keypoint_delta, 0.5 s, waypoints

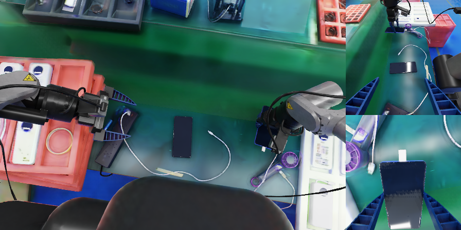R 355 876 165, -2 100 -9, -94 1 34, 74. L -131 693 158, 85 52 -11, -14 1 -99, 91. Camera 948, 0 97 24, 100 0 0

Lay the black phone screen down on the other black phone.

R448453535379473433477471440 L553538518530422496531423487
